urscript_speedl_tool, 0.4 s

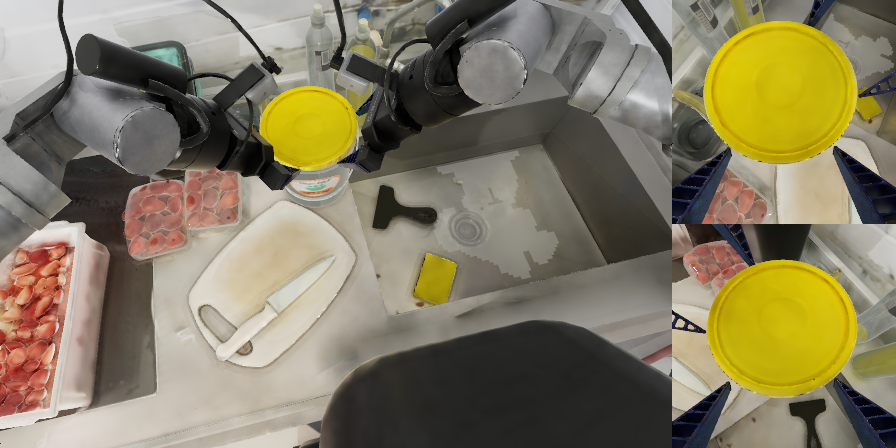R 25 525 380, -61 77 19, 30 0 95, 103. L -99 524 352, 46 77 44, 69 0 -72, 103. Camera 917, 0 92 39, 100 0 0

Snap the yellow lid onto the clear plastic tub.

speedl(in_tool([-0.001, 0.013, 0.002, 0.00, 0.00, 0.00]), a=5) # right
rq_move(0) # right
speedl(in_tool([0.009, -0.006, 0.008, 0.00, 0.00, 0.00]), a=5) # left
rq_move(0) # left
